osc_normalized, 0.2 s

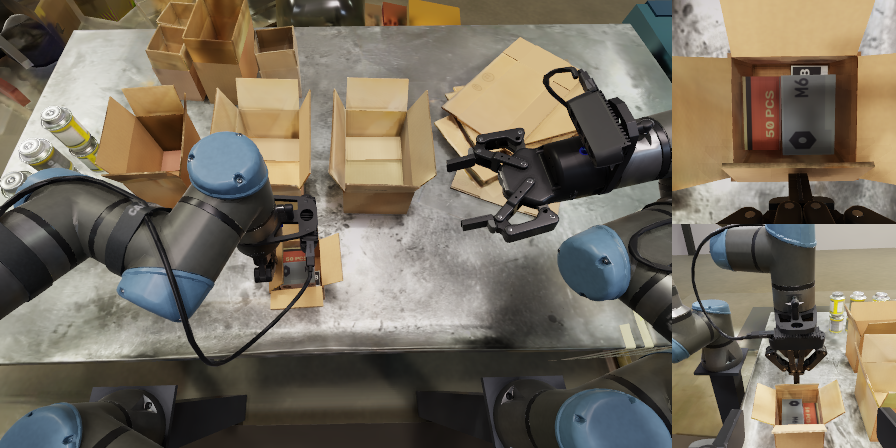R 301 -173 348, -5 94 -34, 100 5 0, 87. L 285 104 148, 0 0 -100, -100 -6 0, 0. Camera 72 -7 749, 43 -2 -90, -2 -100 1

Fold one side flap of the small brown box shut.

[0.000, 0.000, 0.000, 0.000, 0.000, 0.000, -1.00, 0.005, -0.044, -0.049, 0.000, 0.000, 0.000, 1.00]
